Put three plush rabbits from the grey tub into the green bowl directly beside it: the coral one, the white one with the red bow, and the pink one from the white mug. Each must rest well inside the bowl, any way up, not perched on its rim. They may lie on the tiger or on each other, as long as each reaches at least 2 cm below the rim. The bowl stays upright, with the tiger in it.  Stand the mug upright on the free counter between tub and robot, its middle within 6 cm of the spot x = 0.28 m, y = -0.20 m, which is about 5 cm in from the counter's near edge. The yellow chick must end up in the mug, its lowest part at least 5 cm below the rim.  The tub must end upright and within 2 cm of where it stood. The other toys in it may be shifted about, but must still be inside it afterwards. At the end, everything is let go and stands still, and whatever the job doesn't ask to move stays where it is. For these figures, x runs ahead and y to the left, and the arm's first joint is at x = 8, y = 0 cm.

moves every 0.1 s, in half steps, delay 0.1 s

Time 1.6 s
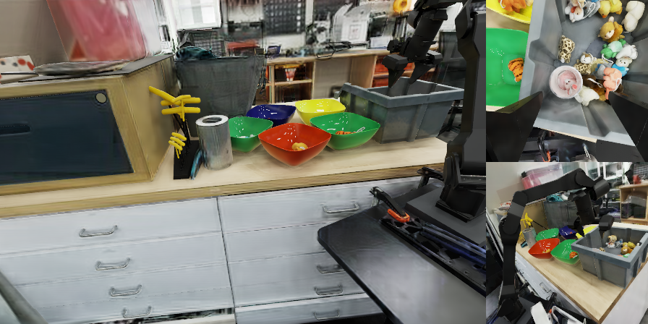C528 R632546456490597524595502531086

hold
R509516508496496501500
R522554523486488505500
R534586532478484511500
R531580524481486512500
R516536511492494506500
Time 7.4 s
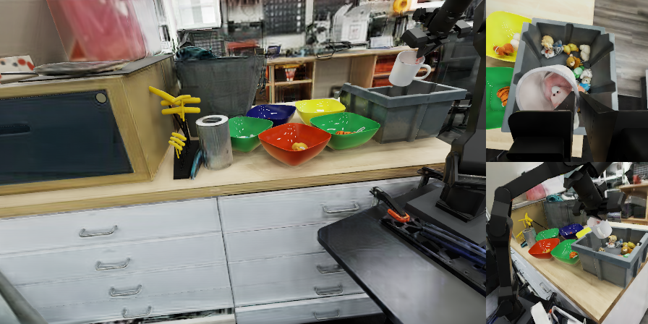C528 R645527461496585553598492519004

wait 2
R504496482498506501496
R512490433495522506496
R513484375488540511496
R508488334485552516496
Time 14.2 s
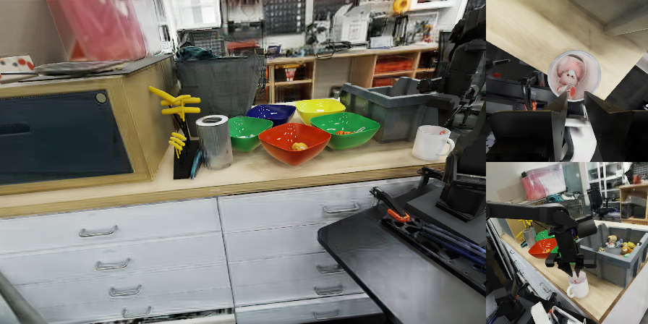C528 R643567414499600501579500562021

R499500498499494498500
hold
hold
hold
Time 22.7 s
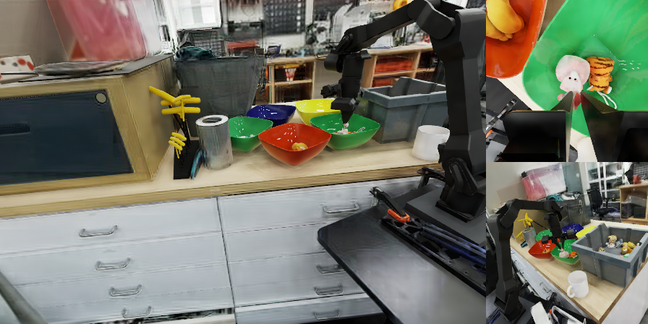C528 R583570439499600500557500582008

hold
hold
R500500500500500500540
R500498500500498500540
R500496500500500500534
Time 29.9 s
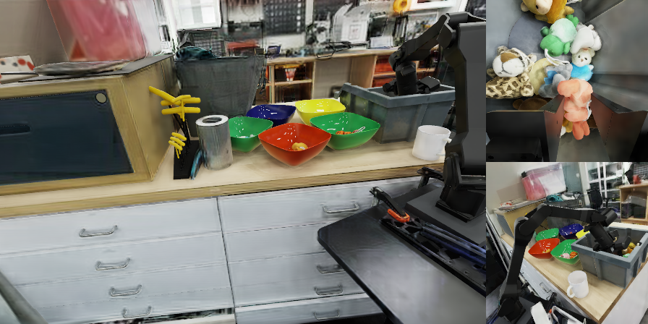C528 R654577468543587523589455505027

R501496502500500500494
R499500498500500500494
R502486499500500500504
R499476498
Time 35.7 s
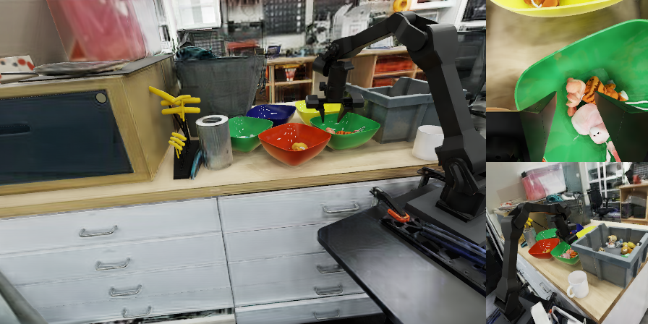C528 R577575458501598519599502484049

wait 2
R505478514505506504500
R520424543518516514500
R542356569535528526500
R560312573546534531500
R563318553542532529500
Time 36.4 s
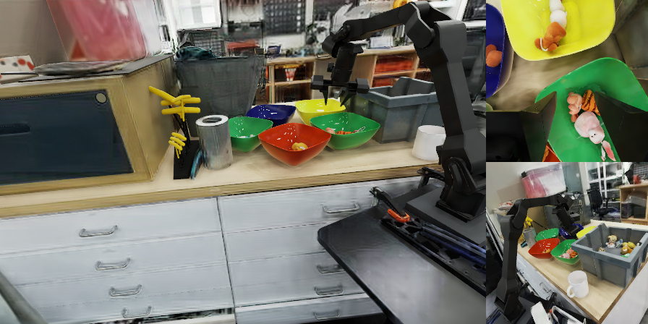C528 R584552470492592539593520471049

R546374528530520520500
R520446510513508508500
R503492500
hold
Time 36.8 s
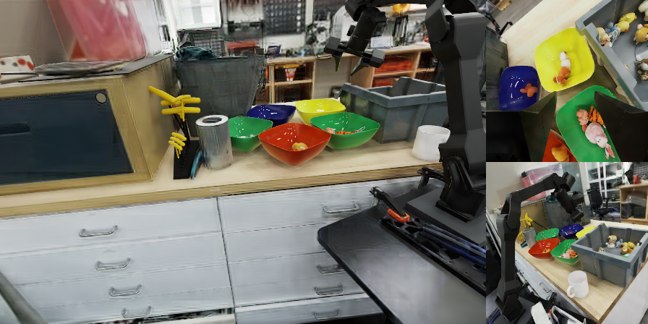C528 R589536474489585551588532465049

hold
hold
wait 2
R510502517502506509500
R534506555508522531500
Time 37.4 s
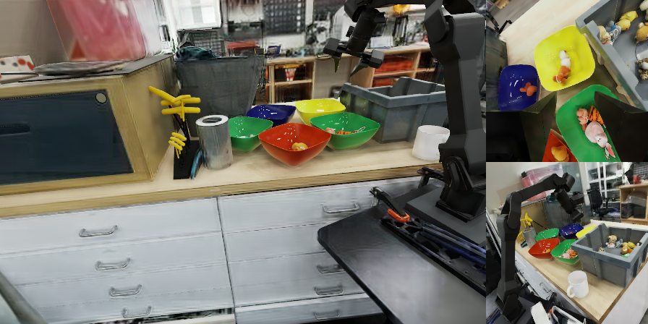C528 R590537474489585551588533465049

R569506595515538554500
R596506611518544567500
R602502596519538561500
R576500561514524542500
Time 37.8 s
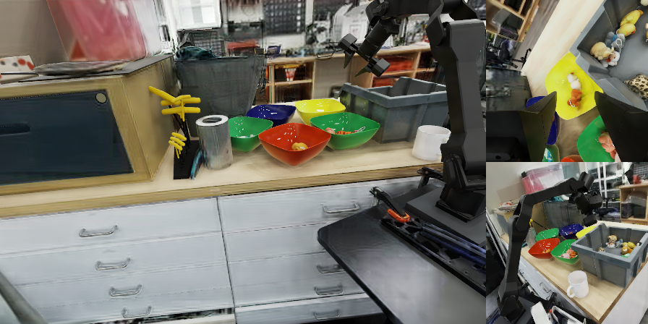C528 R608539494475571566554567449049

R531500524506508518500
R505500504
R496500498
hold
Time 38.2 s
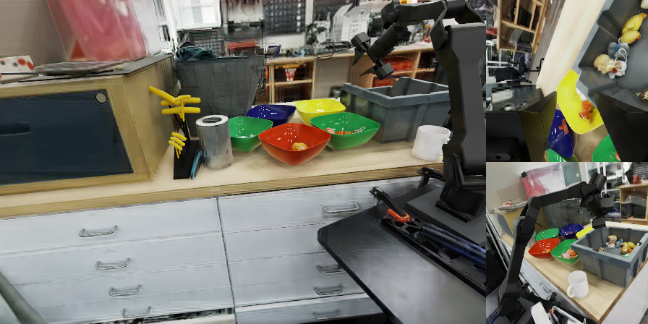C528 R612539497472567569547572449049

hold
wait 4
R507520510497502502500
R530576530486508508500
R558642547476516515500
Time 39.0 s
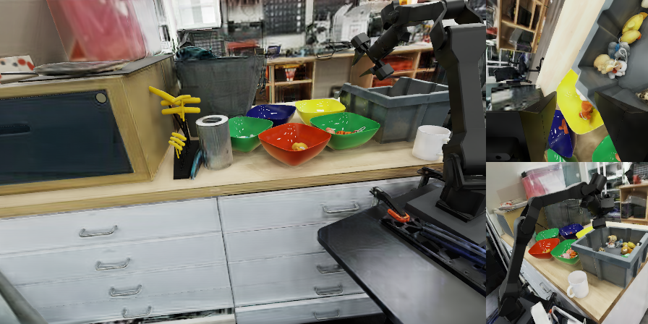C528 R614543499472568568545572447049

R572682549469520518500
R566674535472518519500
R546620518480512513500
R521552504492506506500
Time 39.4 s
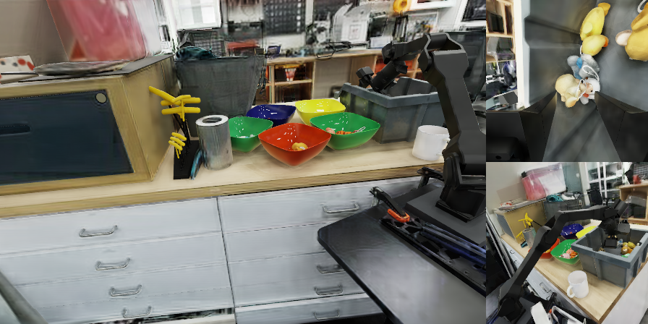C528 R627577505471577557529564428049

R504506502
hold
hold
hold
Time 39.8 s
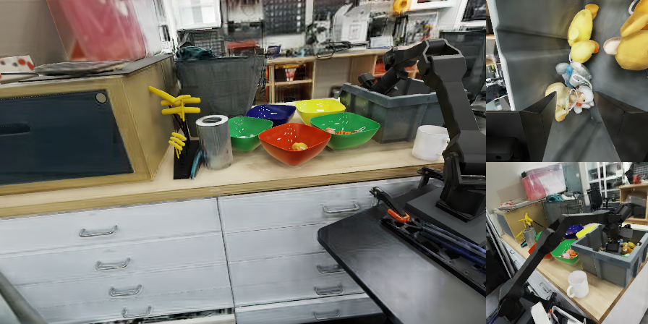C528 R627577505471577557528564428049

hold
hold
R495512504499500496488
R491520512498500491488
R493518508500502493500
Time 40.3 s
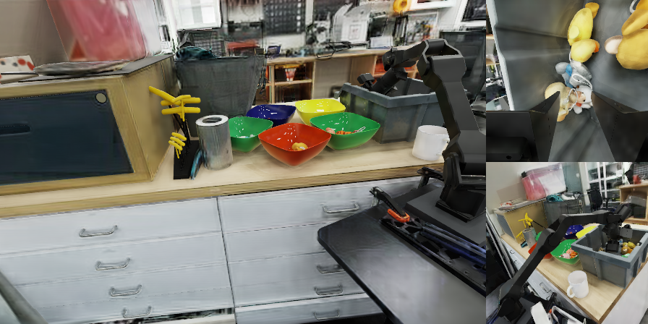C528 R626579506473578557530563428033

R493516508501502492500
R492522509500502490500
R494516509500500493500
R493518500496500498500
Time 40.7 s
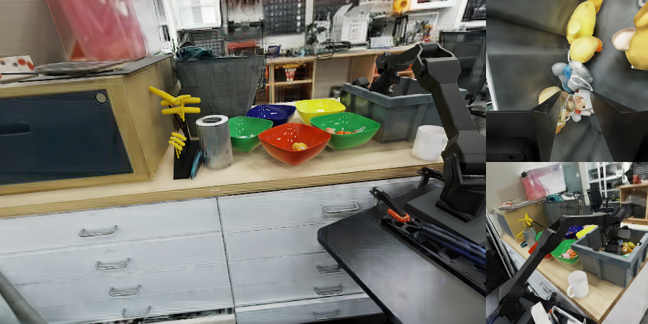C528 R624582508478579557533561428038

R491520494493500500500
R494516495494502499500
R491514494493500500500
R490520493493500500500
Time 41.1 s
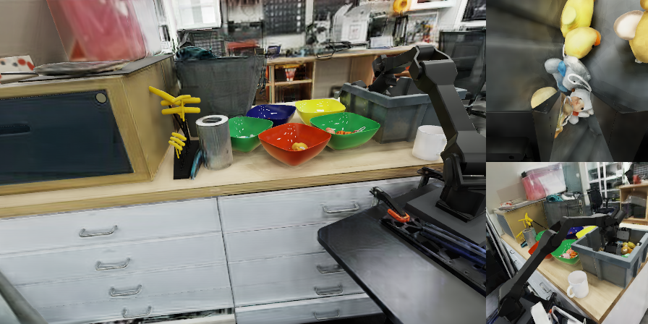C528 R623585507478581554533558426038

R490518497
R490516497496500501500
R495512496
R495514496
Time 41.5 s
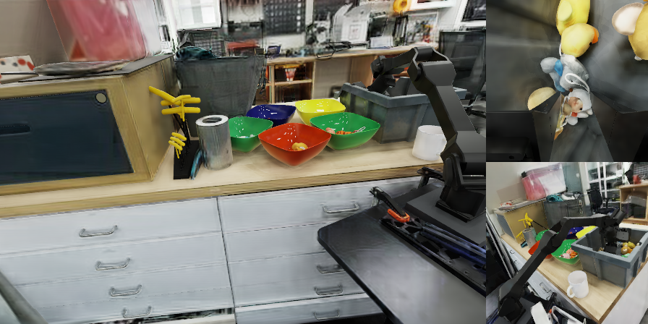C528 R622586507479582553533557425038

R495516496
R496516495
R496516495497498500492
R496514495497498500492
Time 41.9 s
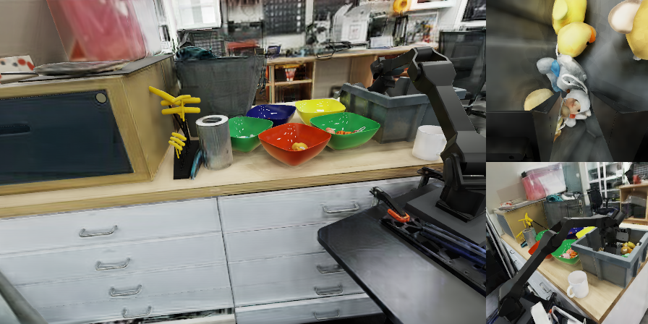C528 R622587507478582553532557425032

R496514495496500501488
R496510498498500501494
R496506498498500501494
R500508497
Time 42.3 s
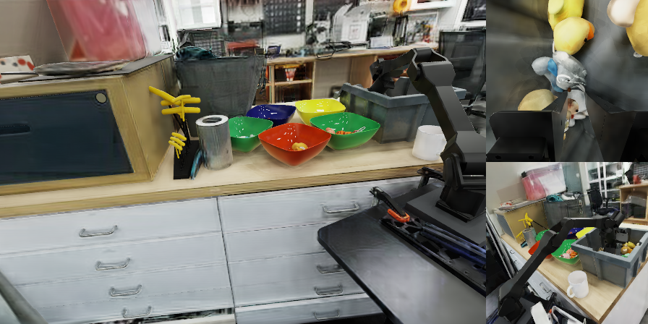C528 R622588506478582552533557425021

R499506498
R498508497
R502494496
R504480492
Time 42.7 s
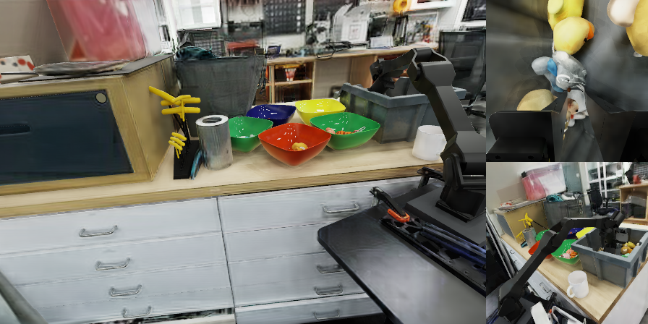C528 R622588506478582552533557424021

R504478492
R505474494
R505466494
R506468495
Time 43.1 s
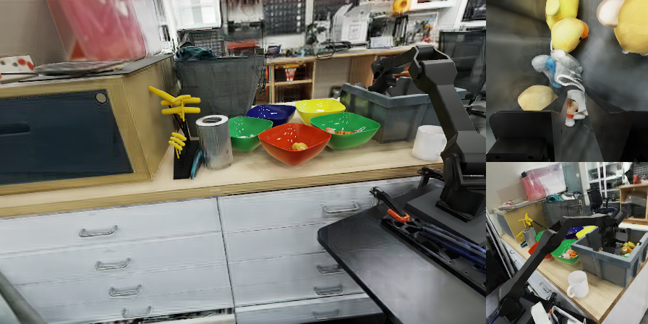C528 R623585504478584550532555423021

R504478499
R501490502
R501494502
R501492502
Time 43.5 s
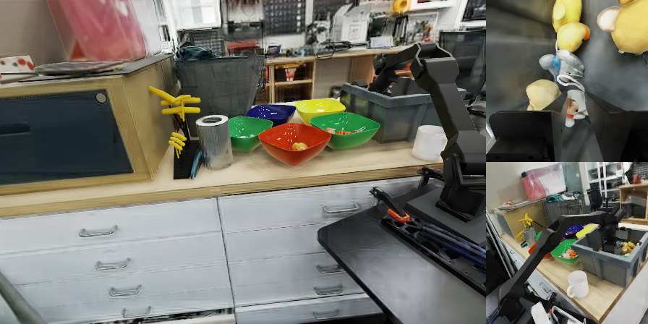C528 R623583504477583550532555423021

R501494502
R501494502
R501496502
hold
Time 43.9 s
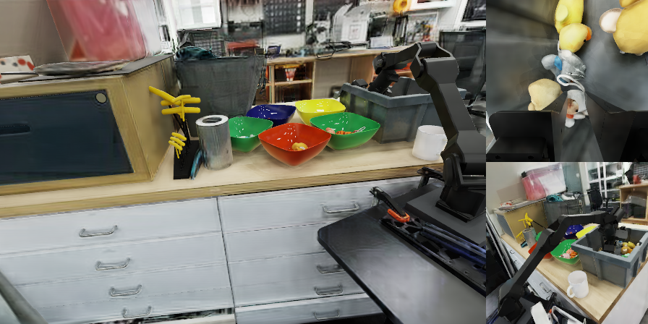C528 R623582504478583551532556423021

hold
hold
R502490496
R505458484502500499500
R509420468505500496500
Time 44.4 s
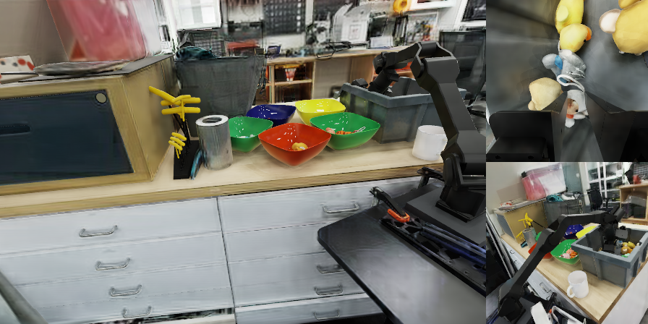C528 R623580503478583551533556424021

R509386448505498496500
R511364429506498495500
R509356408506498495500
R505356394506500495500
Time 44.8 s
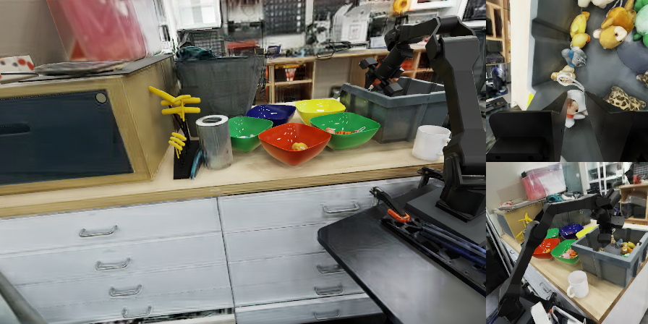C528 R625553490480581555535558427021

R502364383506500495500
R498380378506498495500
R494402382506498495500
R492424396505500496500
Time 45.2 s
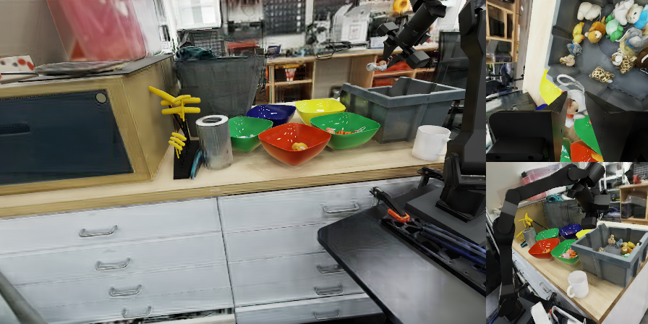C528 R625527467482579559538561430021

R493446418503500498500
R494472449
R497492480
R500502497
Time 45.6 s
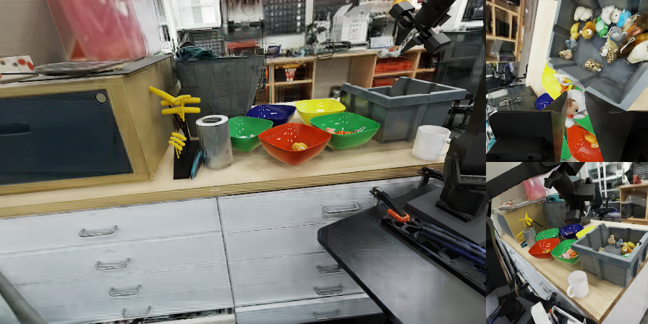C528 R624519456483578560538561431021

hold
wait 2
R494508505499496496500
R475536516494482485500
R447572530486466471500
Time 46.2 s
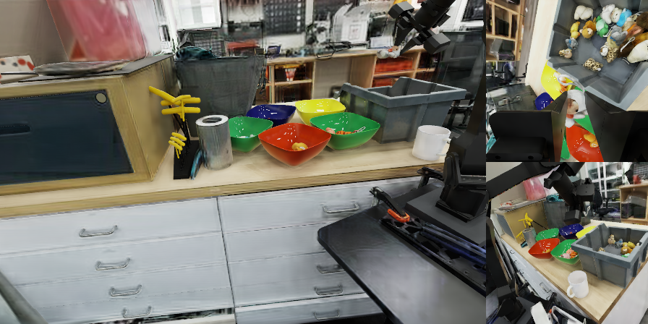C528 R622521457482579558544559432021

R420604537479450458500
R396626535476436448500
R381640525474424442500
R372646509473416438500
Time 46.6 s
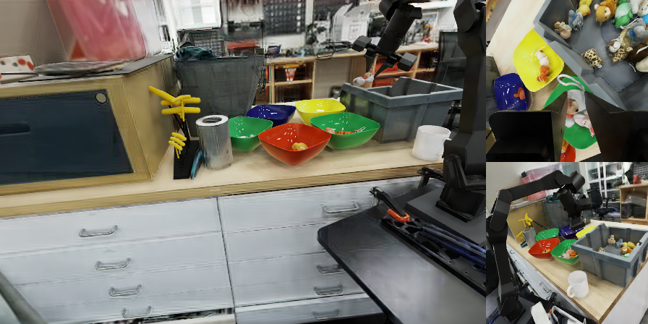C528 R602545463490592538584528454021

R371640495474414439500
R381626482479418443500
R401608472483428450500
R425580474486442461500
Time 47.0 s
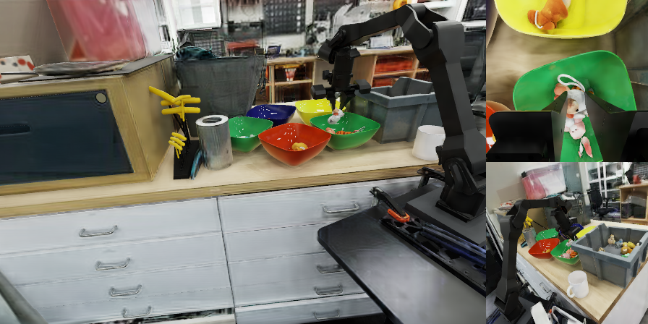C528 R577571459509597522599488509021

R457548483492464476500
R484518492497486490500
R499504498
hold
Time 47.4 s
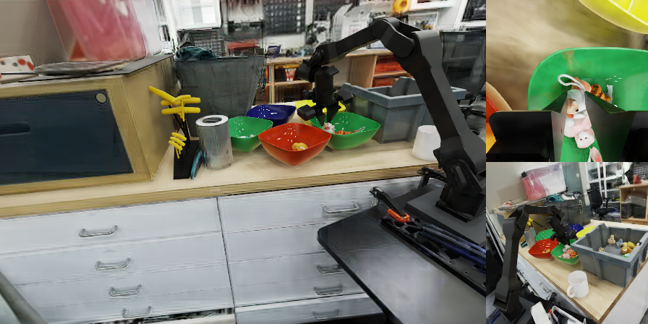C528 R572577457516597521594479526021

hold
hold
hold
R503500500500500500523
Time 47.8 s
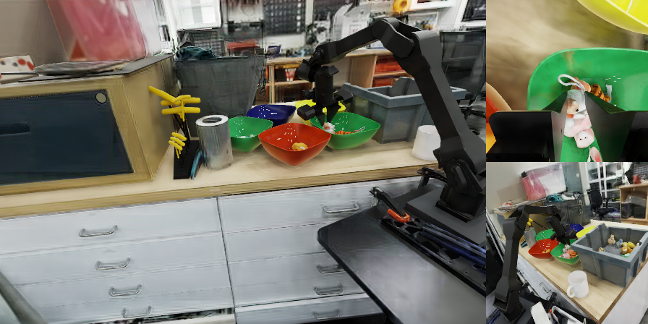C528 R572577457516597521594479525021

R502500499500500500523
R502496499500500500512
R497494500
R497482500
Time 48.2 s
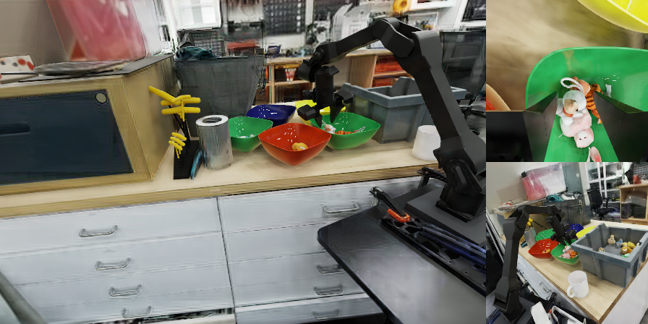C528 R572577457516597520594479525044

R500474497
R499470496
R498472497
R499482498
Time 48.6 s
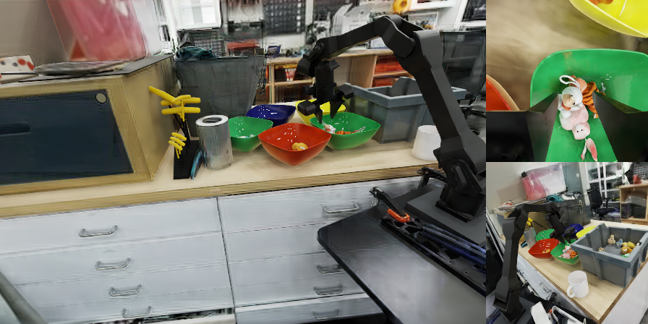C528 R572572457516597520594479526044

R500494500
hold
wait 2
R519468538514510512500
R565384616545528536500
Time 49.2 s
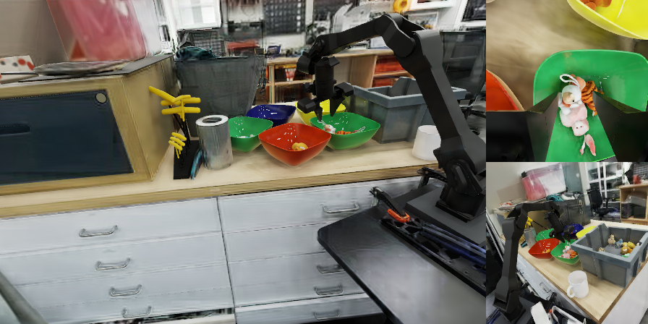C528 R572570458515596522595480524044

R624304664571542551500
R627312632567534542500
R568404557533516518500
R509482508505502504500
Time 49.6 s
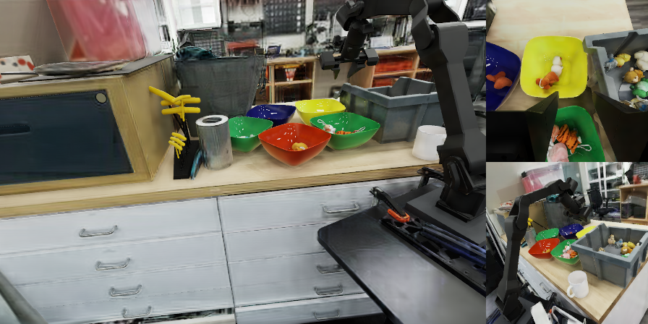C528 R593539483500582557600502497044

R493504498
hold
hold
hold
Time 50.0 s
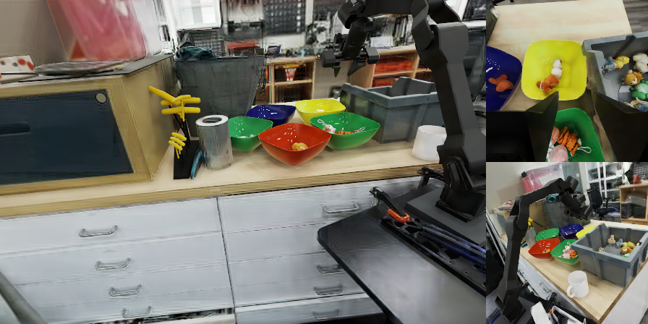C528 R592540483500583556600502498044

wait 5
R515502516505502504500
R561508554514512512500
R620518593523522520500
R671520611531528524500
R693520600532528523500
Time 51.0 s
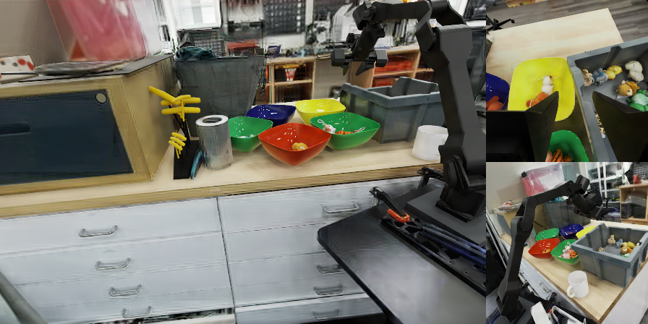C528 R613543498498574567598515486044

R680516572530522517500
R624508539522514509500
R549506515508506504500
R505502504
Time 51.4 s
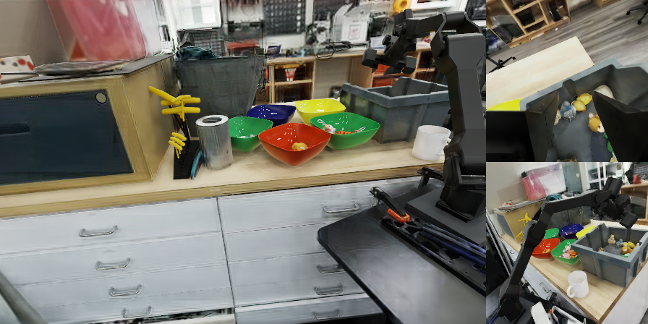C528 R640546508502563578594526477044

R496502501
hold
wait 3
R497568510491498502500
R490698517472498503500
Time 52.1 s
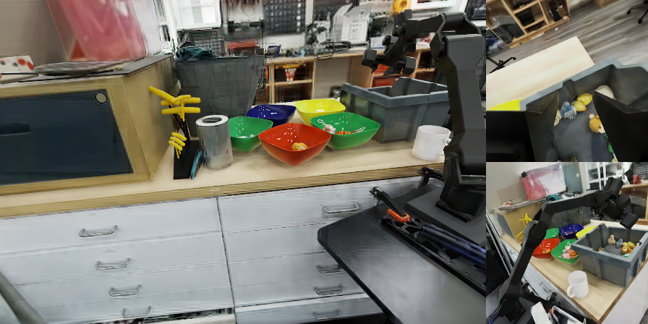C528 R639548508501564577594526477044

R488740511466500505500
R490646500478500504500
R497530500
R504492502
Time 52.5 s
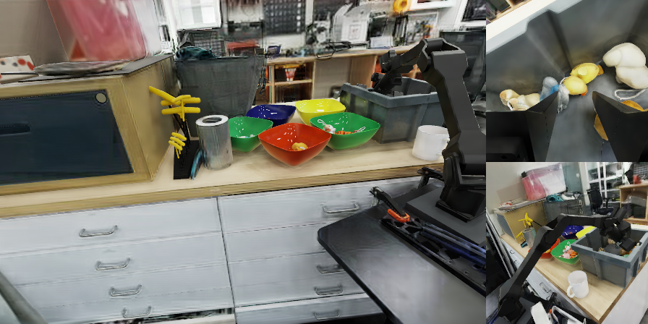C528 R637580509498575566593525474044

hold
hold
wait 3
R501508504
R500512507499498498500
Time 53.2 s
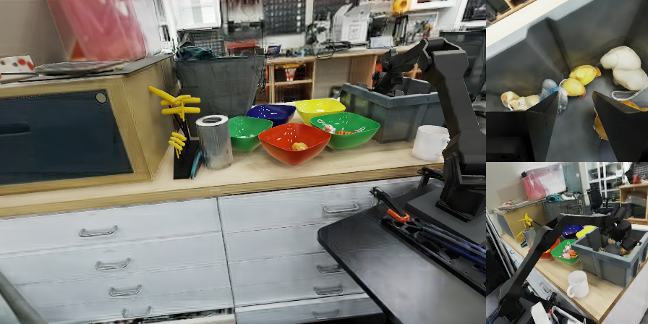C528 R637580509499575566593525474044

R498518511
R498518511
R500518513
R501520514
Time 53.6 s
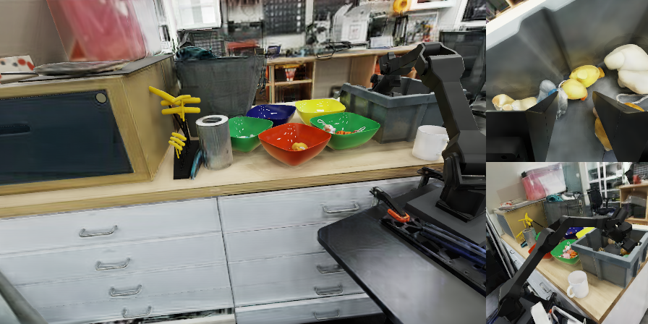C528 R637584511498575566593525474044

R500516517
R499516516
R498516511
R499514508
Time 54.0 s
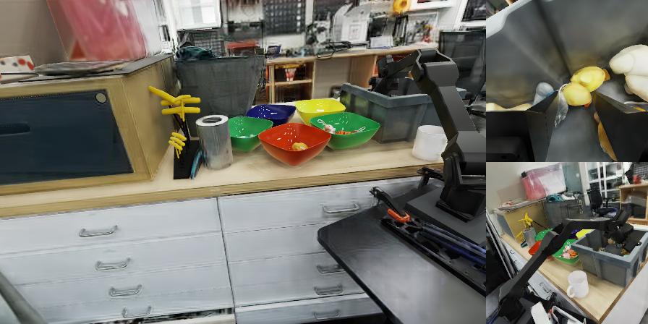C528 R637586514498575566594525475044

R501510504
R500506500
R499508498498498501493
R499508498498498501493
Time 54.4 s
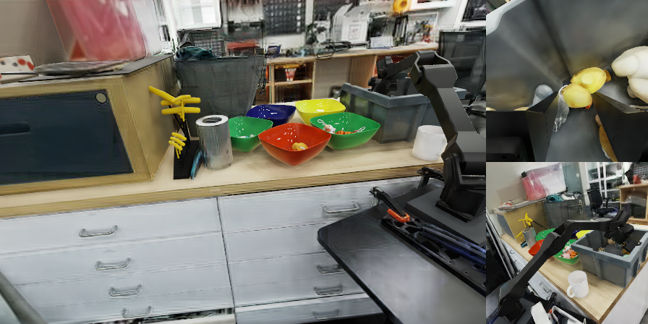C528 R637586515498575566594525475041

R499508498498500501493
R500510500
R500506500500500500485
R499504498500500500485
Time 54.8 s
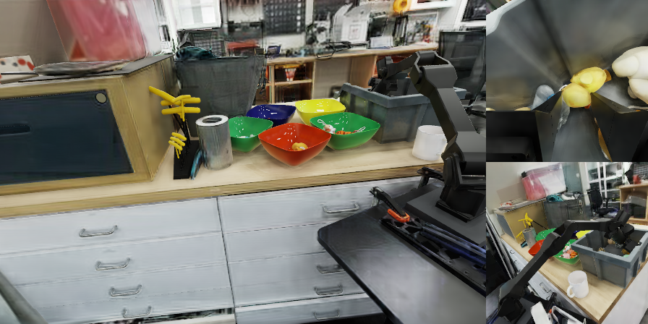C528 R637587515498575567594525475028

R499506498498500501493
R497502500498500501495
R499500498500498500495
R500500500500498500495
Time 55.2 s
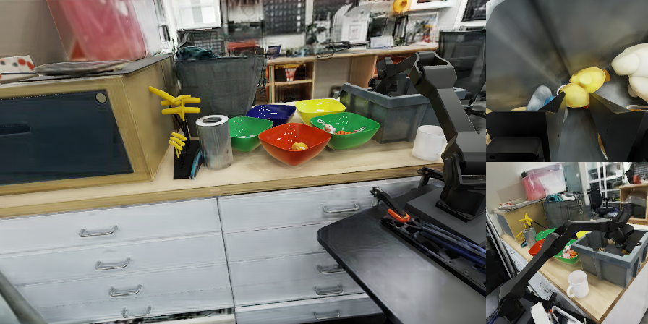C528 R637587515498575566593525475026

R499490496500500500505
R498478491
R500478490
R504470492
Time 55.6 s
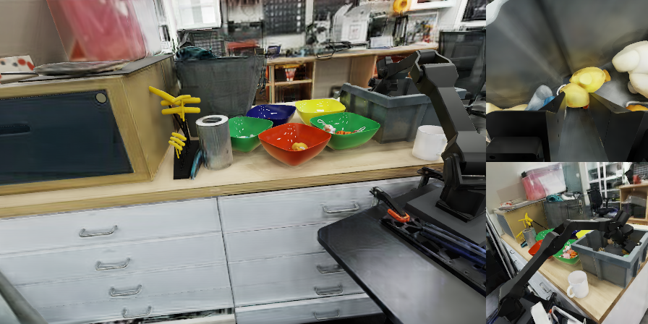C528 R636586513497576565594525475026

R504468489
R503468490
R502480496
R501488502
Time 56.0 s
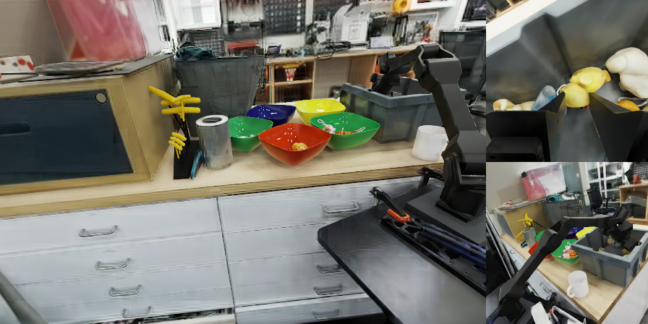C528 R637581512498576565593525474026

R503494500
R501494502
R501494502
R501494502
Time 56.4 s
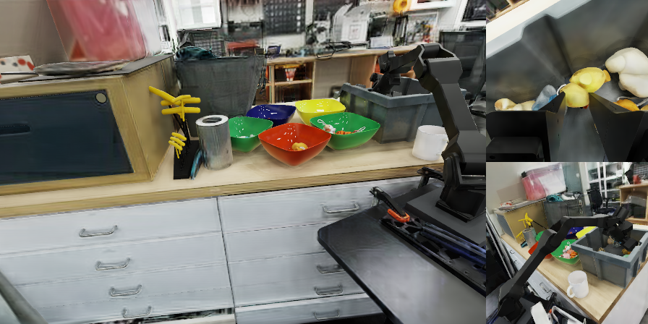C528 R637581512498576565593525475026

R501496502
hold
hold
hold
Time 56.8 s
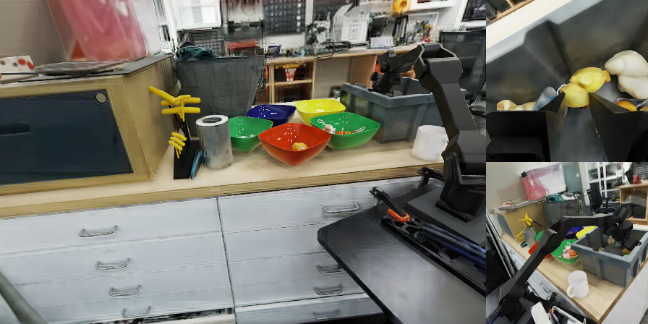C528 R637581512498575566593525475026

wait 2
R500494493
R500476477495502504500
R499454453490508510500
R500426430486512515500
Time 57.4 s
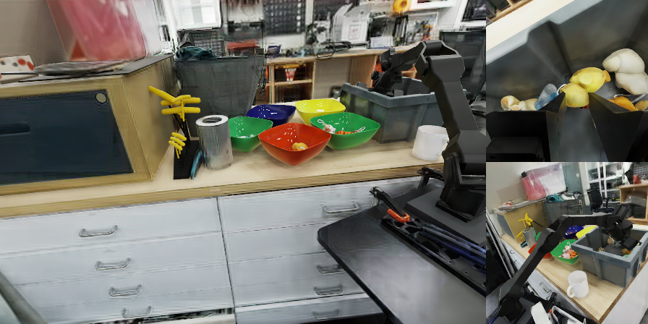C528 R637576508497578563593526472026

R498414404484516519500
R491408382481518522500
R490406360478520524500
R483408348478522524500
